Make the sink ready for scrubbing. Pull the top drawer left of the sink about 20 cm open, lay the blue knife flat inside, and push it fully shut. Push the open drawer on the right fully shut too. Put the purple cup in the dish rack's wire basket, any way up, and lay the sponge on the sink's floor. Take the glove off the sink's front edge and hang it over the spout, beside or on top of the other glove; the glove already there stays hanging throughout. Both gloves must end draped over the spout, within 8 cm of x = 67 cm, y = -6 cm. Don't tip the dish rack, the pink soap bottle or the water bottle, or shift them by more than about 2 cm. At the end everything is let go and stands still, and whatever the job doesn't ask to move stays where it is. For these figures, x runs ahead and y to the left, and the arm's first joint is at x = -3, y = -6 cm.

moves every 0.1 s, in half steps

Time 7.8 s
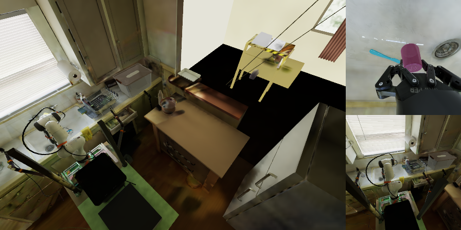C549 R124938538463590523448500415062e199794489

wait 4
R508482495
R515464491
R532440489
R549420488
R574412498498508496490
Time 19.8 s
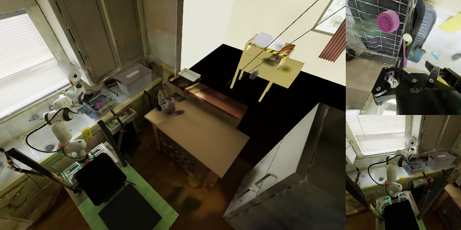C549 R221856612473594522459510409085e245766481

R397544430501546482500
R410550448501546482500
R418554462503546483500
R430564473503542483500
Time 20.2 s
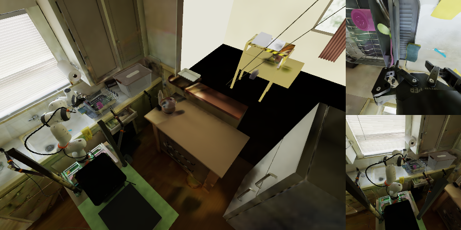C549 R203863604488596527440515422085e240765478

R438576486503540483500
R454588498499528483500
R469596509496518484500
R487588518494510487500
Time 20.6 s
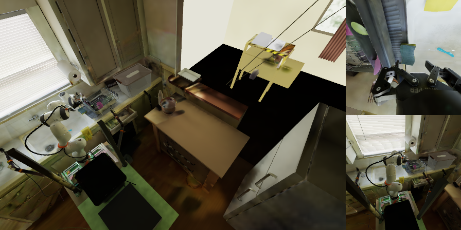C549 R196875602498597526432518429085e235768482

R498574527496506488500
R502556527497504489500
R503540523499504490500
R500522516500504493500
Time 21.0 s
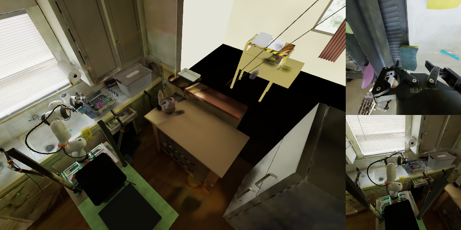C549 R196884605502597523431518430085e232772488

R498510511501502494500
R499502506501502494500
hold
hold
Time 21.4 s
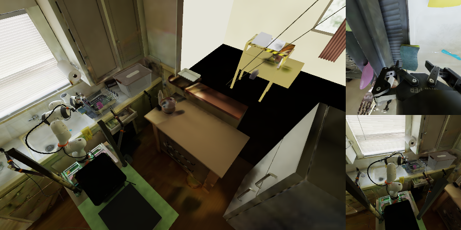C549 R196884606502597524431519430085e232773489

hold
R501504498
R499504497
hold
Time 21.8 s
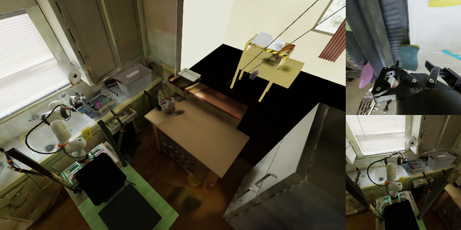C549 R195885606504597524431521430085e231773489

hold
hold
hold
hold
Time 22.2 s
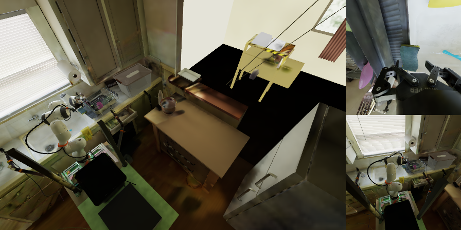C549 R196885606505597524431521431085e231773489

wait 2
R502516508
R503530514502502501500
R502538520
R500534519
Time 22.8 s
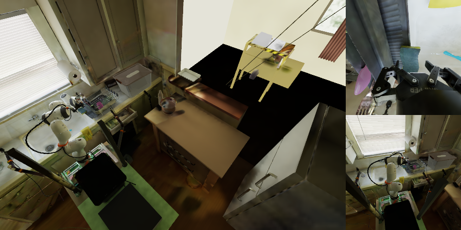C549 R196888606506597523431521431085e230774490

R498530522
R496526521
R497524520
R497522520
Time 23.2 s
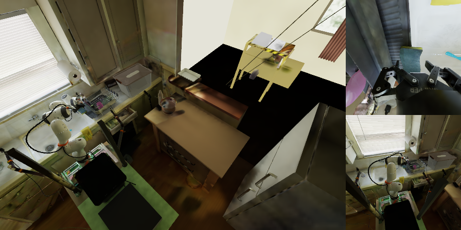C549 R197892607507597523431521431085e229776493

R499522518504502505500
R499522518504502505500
R499522518504502505500
R497516517504500505500
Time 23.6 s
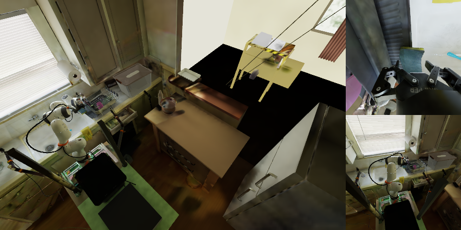C549 R197895608507597522431521431085e228778494

R496510514504500505500
R494504513504500505500
R495502511504500505500
R495502511504500505500
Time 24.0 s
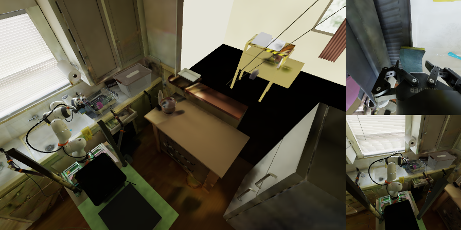C549 R197895608507597523431521431085e228778495

R497502510504500505500
R498502508504500505500
R498502503
hold
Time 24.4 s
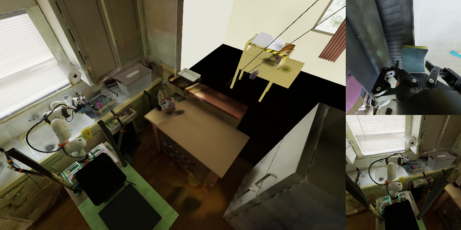C549 R197895610506597525430522432085e228779495

R496502495
R497502493
R497500493
R500500496
